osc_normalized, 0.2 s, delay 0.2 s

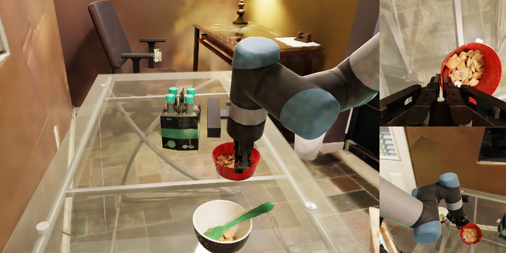R 413 -176 92, 9 -26 -96, 32 -91 27, 4. Camera 295 433 497, 33 -83 -45, -93 -37 0

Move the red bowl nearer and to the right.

[-0.002, -0.002, -0.054, 0.000, 0.000, 0.000, 0.99]
